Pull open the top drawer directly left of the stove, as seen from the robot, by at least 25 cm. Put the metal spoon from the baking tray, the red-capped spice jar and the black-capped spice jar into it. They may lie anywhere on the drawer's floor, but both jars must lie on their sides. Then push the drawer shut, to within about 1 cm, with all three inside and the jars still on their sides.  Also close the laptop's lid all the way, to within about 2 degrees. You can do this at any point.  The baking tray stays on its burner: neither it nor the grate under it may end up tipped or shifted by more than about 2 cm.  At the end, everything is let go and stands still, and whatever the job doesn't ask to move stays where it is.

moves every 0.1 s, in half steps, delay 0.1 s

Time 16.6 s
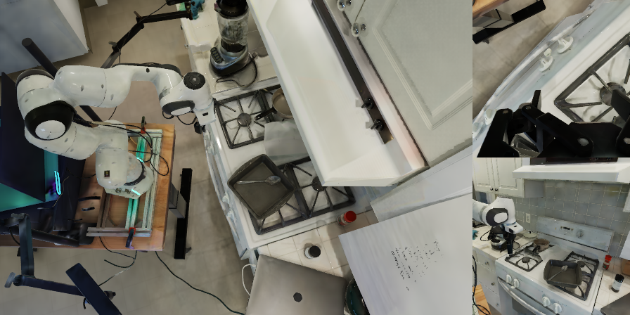C571 R467819400506600505545493589086e366700355

R521528591486518491500
R518530591486518491500
R515528588487518493500
R509530591488512490500
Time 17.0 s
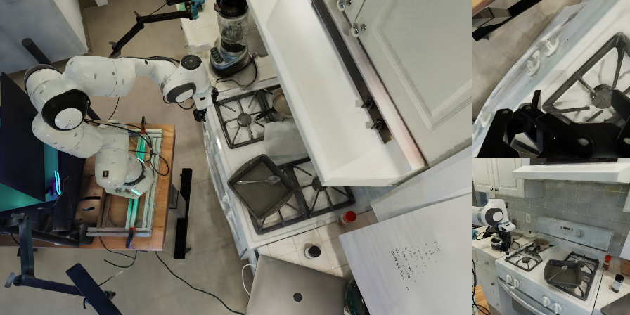C571 R467824413511599496551498586086e373699360

R504530593490506487500
R499530592493504487500
R491530592496490484500
R485530592496478482500
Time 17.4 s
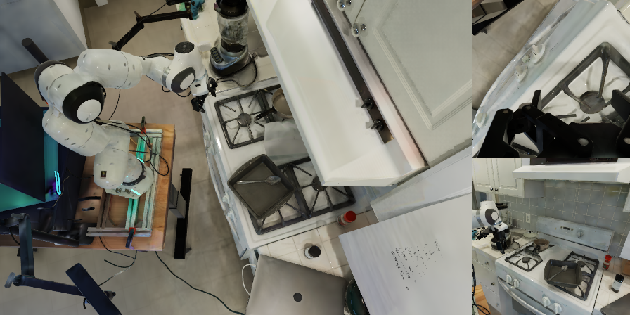C571 R466828425518598489552500585086e382699364

R487524573499478484500
R479526573499476484500
R473526573500472483500
R477522563500476486500
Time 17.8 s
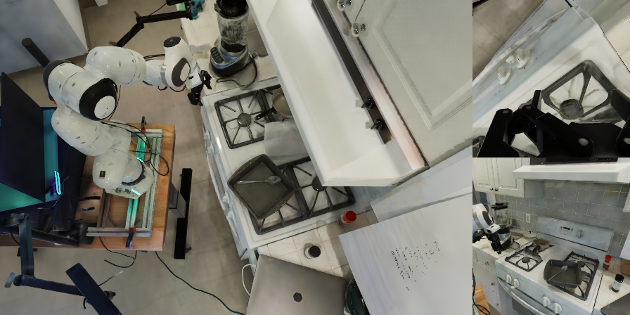C571 R462832436530595489540499592086e389700365

R467524567500474486500
R463524571500470483500
R463522566500474486500
R453526567500474486500
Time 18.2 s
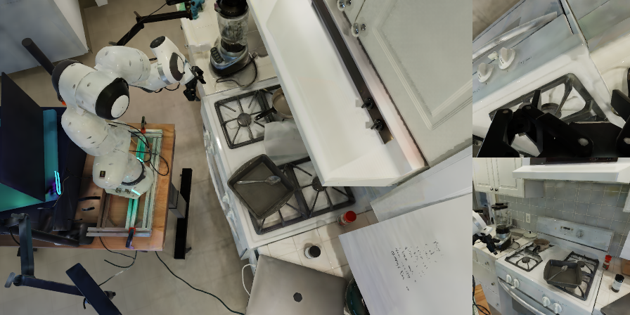C571 R457836445540591494524496597086e397701366

R450526567496472484500
R458522560496476484500
R456524564495474483500
R457526566495472480500
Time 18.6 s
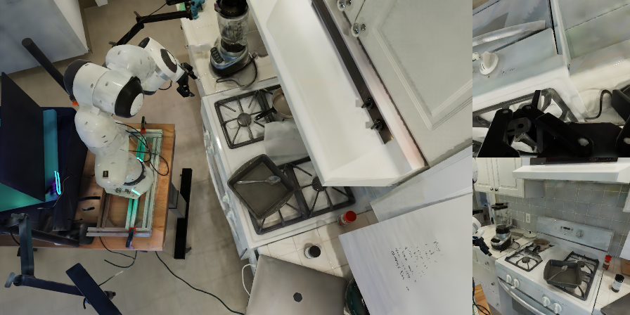C571 R448839454548588500507496600086e405703369

R465526559496476482500
R463532563496474482500
R465538567496470479500
R473534559496474482500
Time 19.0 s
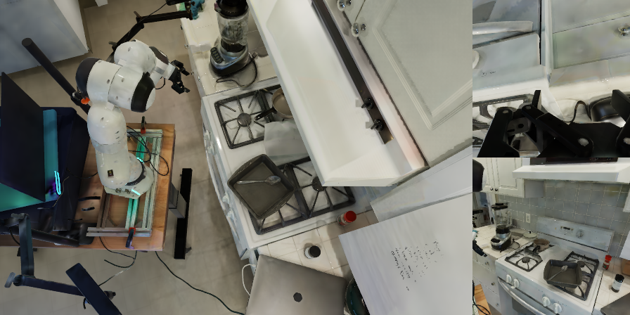C571 R440843462556582507491498600086e412707374

R476548562505480487495
R482556565513482490495
R489560563516486493500
R496572562524490499492
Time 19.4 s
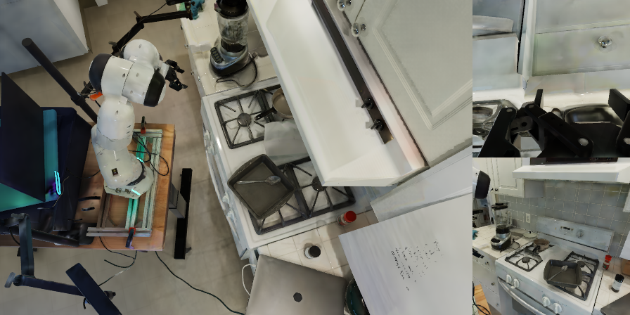C571 R435849471560578517477496597081e418712381

R501580562530494502492
R507580560531498506494
R509582555531498509493
R507578554531498509492e581588527
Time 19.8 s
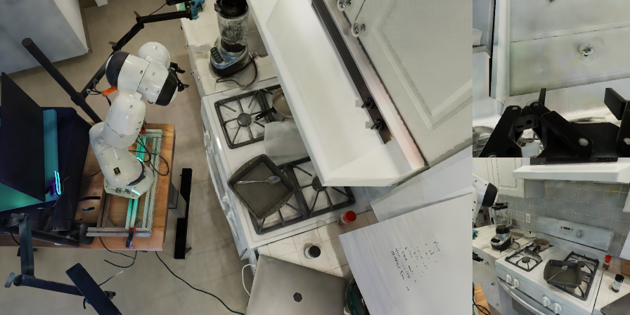C571 R434859478559575531472483595072e426721388

R507570551528498509494e583590517
R508562543524500508500
R511546531518502507500
R511534529515502505495e570574489
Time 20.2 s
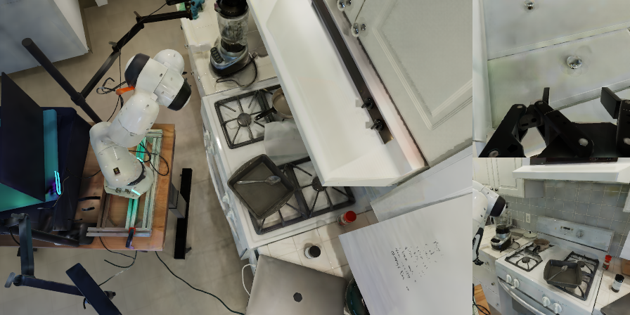C571 R434869484555572542471470591065e435731391

R512526524514502503495e567572483
R509522521514504503500
R507522519513504505500
R507518519511502503500e559568474
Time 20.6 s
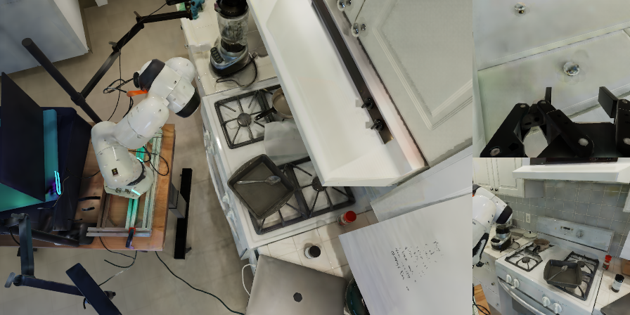C571 R435874487554571546471464589060e442740390

R505514520511502503500e557570470
R507514519510502504500
R508512514507502502500
R508508512e539554474
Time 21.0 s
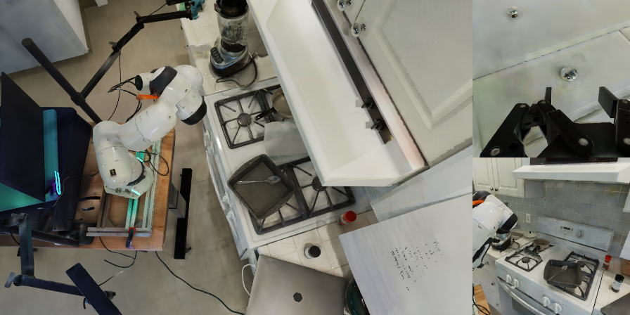C571 R435876489552569550472459587060e448747388

R507500510e532542478
R504496507
R507496504
R507494504
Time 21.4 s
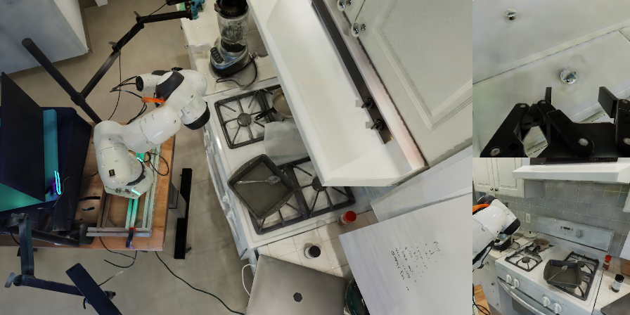C571 R435877489552569550473457586060e451751386

R506496503
R504498502
hold
hold
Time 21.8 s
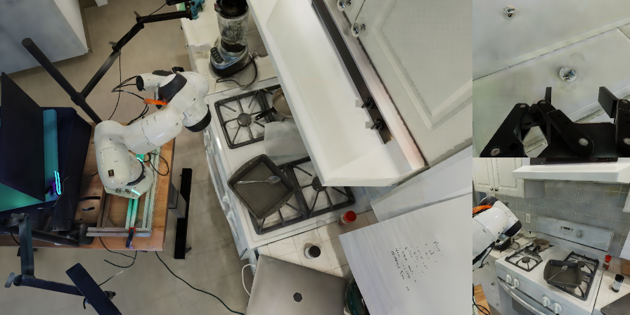C571 R436877490553568550472458586060e453753385

hold
hold
hold
R514518514
R526536527
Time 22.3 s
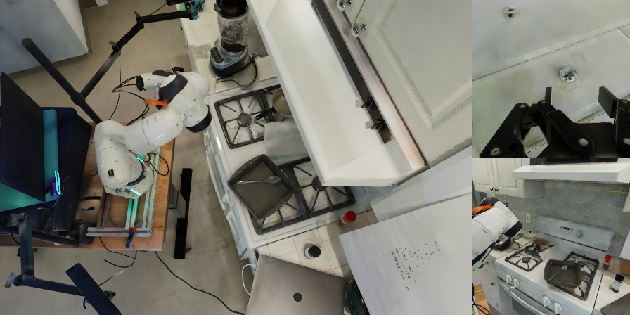C571 R436877490553568550472458586060e453754384

R537552536e526582498
R537564539e528600495
R532568536
R526564527
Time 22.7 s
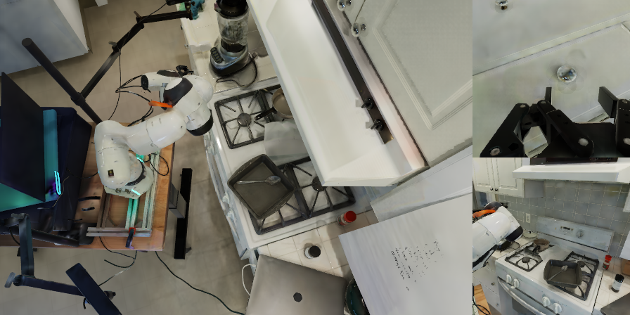C571 R442881495554567551471457586060e455761384

R521554522e517580492
R515542519e513568490
R512534516
R508526514
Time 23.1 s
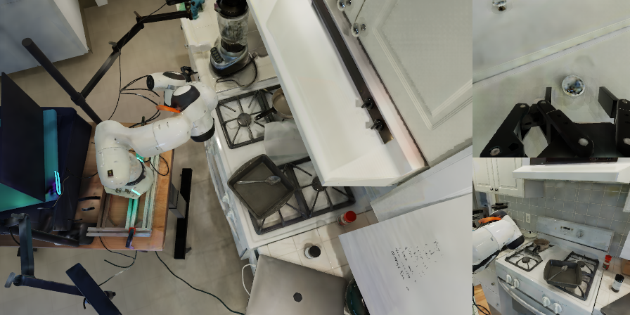C571 R445888498554568551472458586060e458771383

R507520516
R504516516
R504516516e500524500
R501512513e500520500
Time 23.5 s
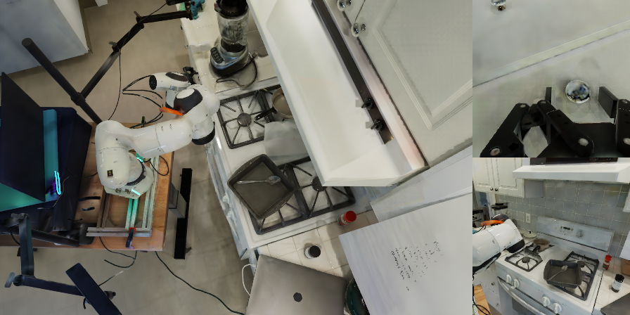C571 R448890499554568550473458587060e458776383

R496510510500498503492
R494508506500498503492
R493506504500498503490
R494504503
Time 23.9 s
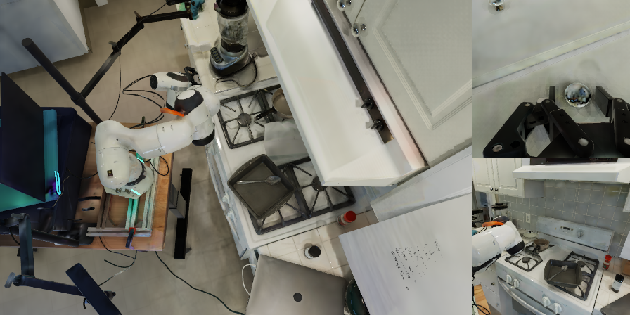C571 R448892501554568550473458587052e458778383

R496502501500498503493
R497502503
R497502503500498503460
R497502503500498503460
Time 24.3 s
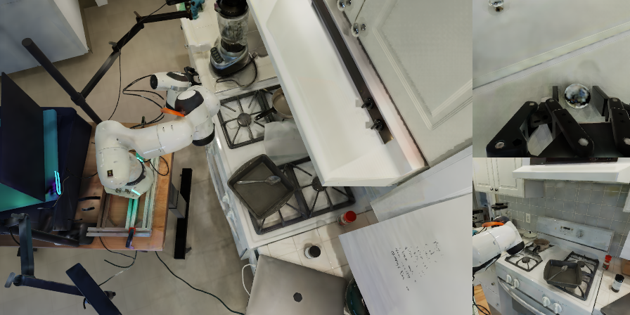C571 R448892501554568550473458587044e458778383

R499502501500498503460
R500502500501500501467
R500502500500500500468
R500502500500500500468
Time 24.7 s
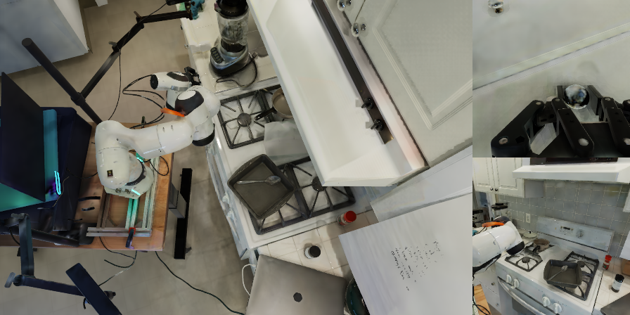C571 R447892501553568550472458586033e458778383

R500502500500500500468
hold
R475502491
R449502485
R421500476
R393500466
R382500463
R374498460
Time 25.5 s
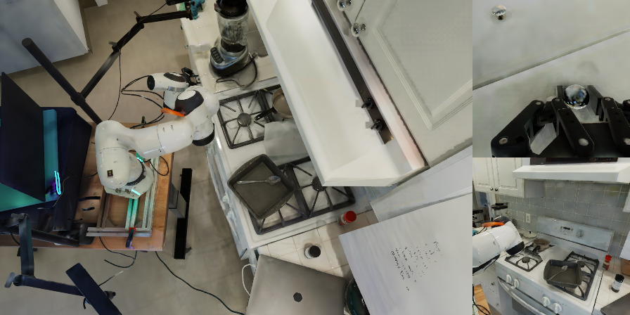C571 R442892499553569550472458586033e458779383

R374498460500498503490
R382498463e487510524
R382498463500498506490e490512521
R381498462498496507490
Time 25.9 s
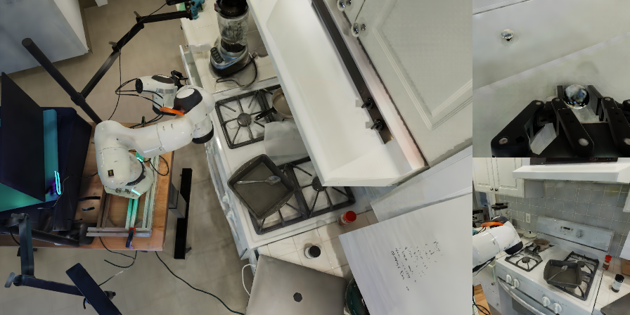C571 R428892495552569550472458586033e457779385

R386498465497496508490
R382498463497496511490
R379498463497496511490
R385498463497496511490
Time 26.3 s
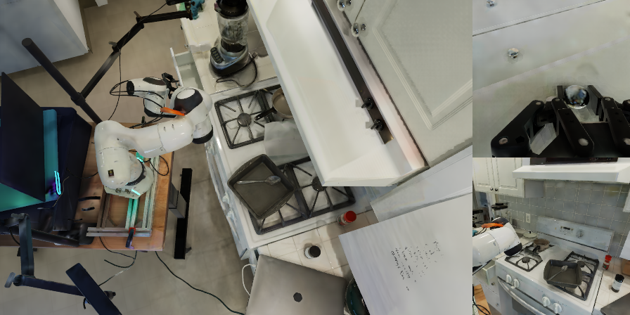C571 R416892491547572551472458586033e457781386

R381498462495496513490
R378498462495496513490
R383498465495496513490
R386498465497496511490e482520528
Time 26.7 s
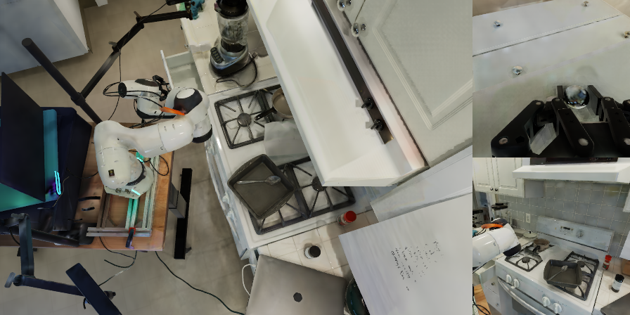C571 R403892487541576551471458586033e456783388

R393498466497498511490
R403498471497498508490
R414496474497500508490
R430496479498500507490
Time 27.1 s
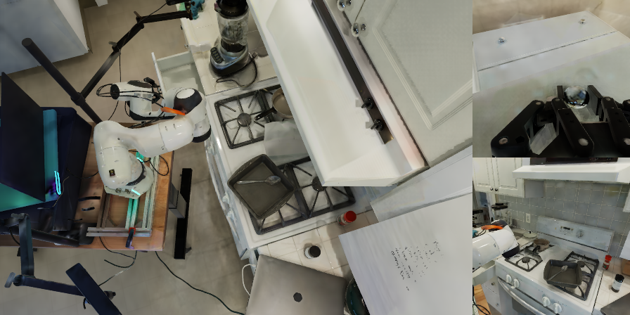C571 R391892483536578551471458586033e455785389

R440496483
R447496485498502504490
R451496486
R452496485498502504490
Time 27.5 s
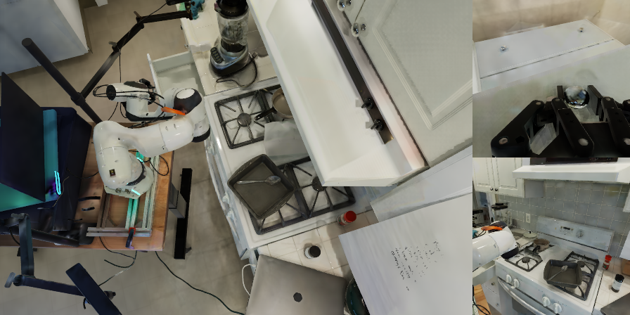C571 R386892481533580550471458586033e454787390

R454496486
R454496486
R454496486500502503490
R458496488
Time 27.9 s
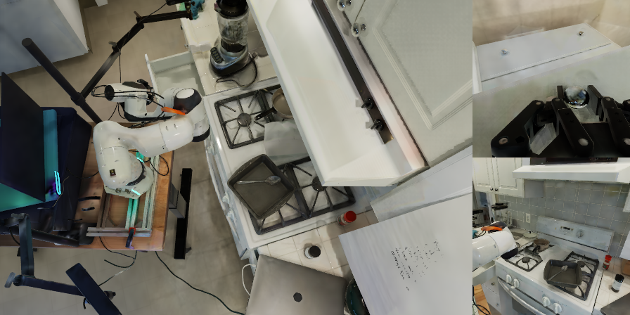C571 R383892480532580550471458586033e454787390

R462496489
R468496492
R470496492
R473496492
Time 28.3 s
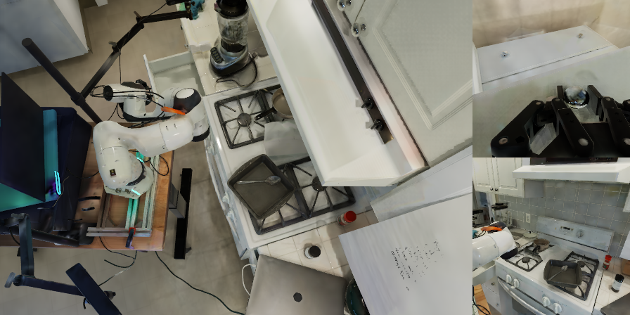C571 R381892480531581550471458586033e454788391

R473496492
R473496492
R473496492
R479496495500502500523
R485496495500502500523
R490498498500502500523
R497498500500500500522
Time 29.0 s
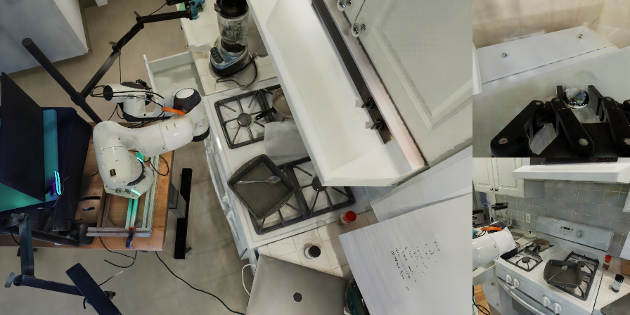C571 R381892480531581550471458586038e454788391

R506500500500500500513
R507500499
R507500496
R506498492
